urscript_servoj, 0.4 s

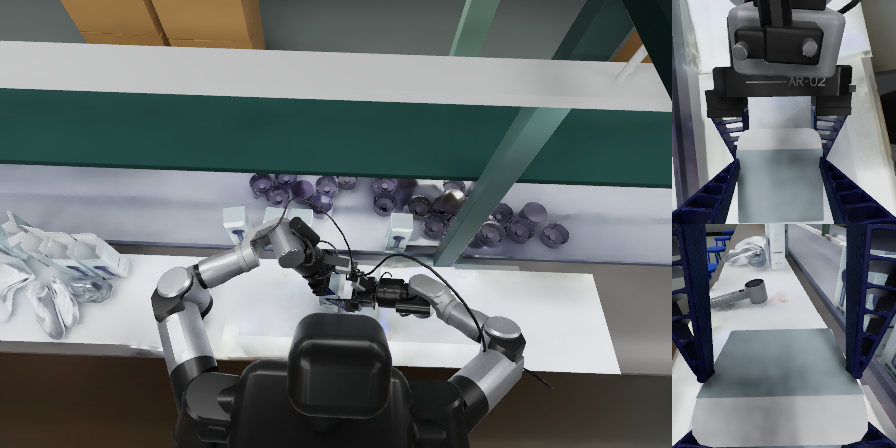R joints -49 -55 71 -87 14 -33 -27, 369 5 138, 13 96 -26, 99 -13 0, 68. L joints -72 46 -55 -97 91 72 125, 367 -11 197, -6 -49 -87, -99 13 0, 64. Camera -16 -16 1304, 47 1 -89, 4 -100 1
servoj([-0.8578, -0.9623, 1.2473, -1.5228, 0.2439, -0.5767, -0.4737]) # right
rq_move(86) # right
servoj([-1.2543, 0.8031, -0.9542, -1.6919, 1.5821, 1.2610, 2.1785]) # left
rq_move(96) # left

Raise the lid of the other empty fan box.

rq_move(96) # right
servoj([-1.2753, 0.8666, -0.9010, -1.7194, 1.6444, 1.3174, 2.1887]) # left
rq_move(106) # left
